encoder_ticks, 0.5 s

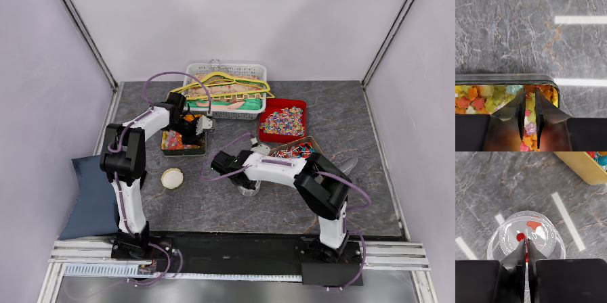R joints 57 108 71 -50 36 85, 242 -53 50, 51 -27 -82, -47 -88 -1, 1. L joints -13 118 84 -42 38 72, 399 137 53, 5 -64 -76, -100 -2 -4, 10. Camera -182 -24 989, 50 5 -87, 3 -100 -4
2693,3281,2859,1476,2452,3013,1,1905,3387,3002,1570,2483,2872,10

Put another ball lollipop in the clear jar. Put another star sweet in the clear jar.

2693,3281,2859,1474,2452,3012,18,1905,3387,3002,1570,2483,2872,5
